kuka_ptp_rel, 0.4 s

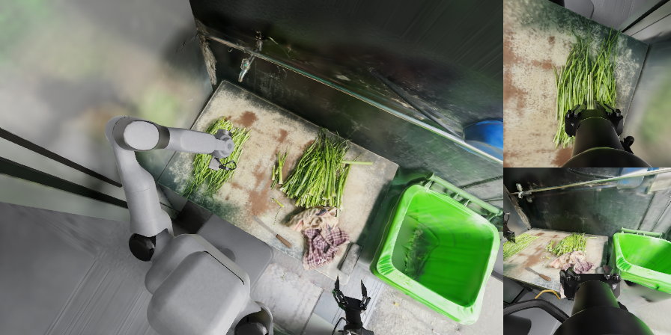R joints -131 52 109 123 49 -33 -53, 299 -435 208, 75 33 -58, 41 -91 0, 88. L joints 108 57 -48 -110 -3 -13 48, 401 319 41, 1 24 -97, -38 90 22, 21. Camera 203 -40 1308, 19 14 -97, 60 -80 0

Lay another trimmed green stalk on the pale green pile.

L: PTP_REL {A1 -1.68, A2 0.12, A3 -0.15, A4 -0.46, A5 -1.15, A6 -0.78, A7 0.93}
L: GRIP(32.1)
